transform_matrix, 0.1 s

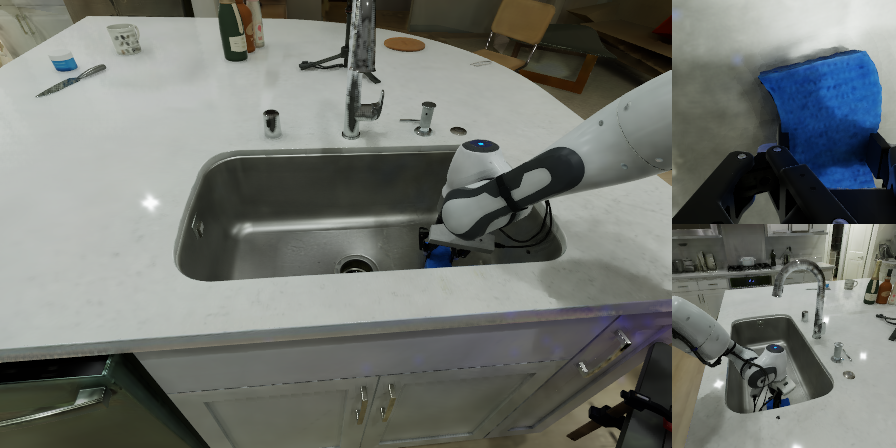R 638 -189 -221, 0 1 -100, 85 53 0, 54. Camera 435 439 464, 49 -53 -69, -72 -70 3
matrix: -0.528 0.849 -0.003 0.638 0.849 0.528 0.010 -0.189 0.010 0.003 -1.000 -0.221; gripper: 0.054

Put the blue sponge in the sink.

matrix: -0.534 0.845 -0.004 0.639 0.845 0.534 -0.001 -0.189 0.001 -0.004 -1.000 -0.226; gripper: 0.088
